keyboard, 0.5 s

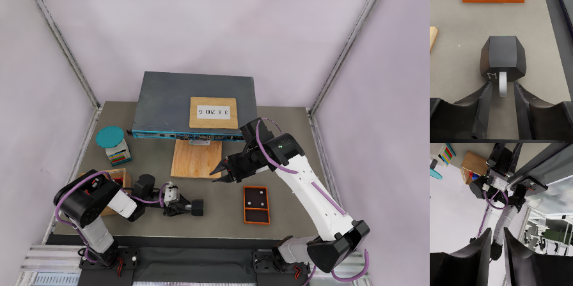R 21 656 330, -58 81 8, 36 34 -87, 18. L -87 929 332, 96 27 -1, 0 -1 -100, 32. Camera 964, 2 82 57, 100 -3 0

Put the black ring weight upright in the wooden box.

L> r1 w1
